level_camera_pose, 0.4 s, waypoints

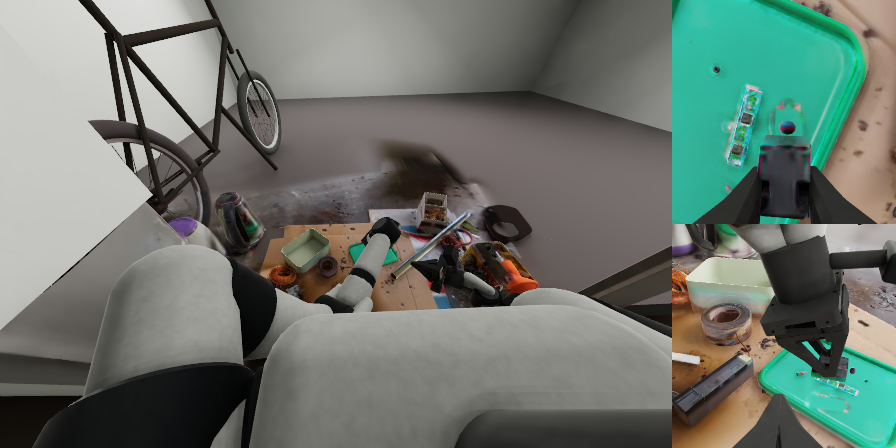R 238 530 333, -81 21 55, 57 0 82, 0. L 157 621 455, 27 93 23, 68 -1 -74, 22. Base. Camera 696, -2 71 70, 100 3 0
R559632333419521555557500582000 L539655364527593523568499426022 B500500500

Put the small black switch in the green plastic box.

L502647375515594532571512430000
